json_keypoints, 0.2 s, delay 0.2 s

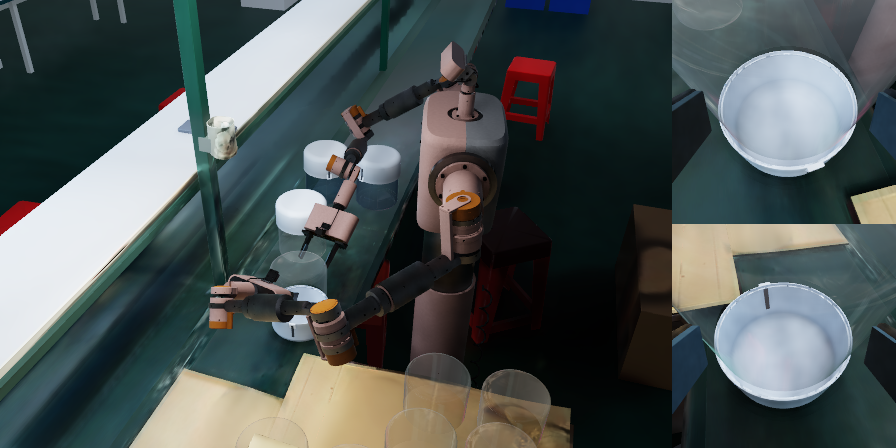R 388 105 188, 31 77 -56, 93 -37 0, 78. L 452 263 190, -30 -75 -59, -93 37 0, 78. Camera 108 1615 1360, 12 -82 -56, -99 -14 0
{"right": {"points": [350.9, 12.9, 255.5, 342.5, 123.1, 187.8, 433.3, 86.4, 187.7]}, "left": {"points": [487.6, 352.9, 260.8, 406.3, 281.5, 189.4, 497.3, 244.9, 189.7]}}

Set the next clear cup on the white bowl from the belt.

{"right": {"points": [351.9, 15.0, 251.1, 343.7, 125.8, 184.4, 434.6, 89.2, 184.4]}, "left": {"points": [486.0, 349.8, 255.6, 403.9, 277.7, 185.8, 494.7, 241.1, 185.6]}}
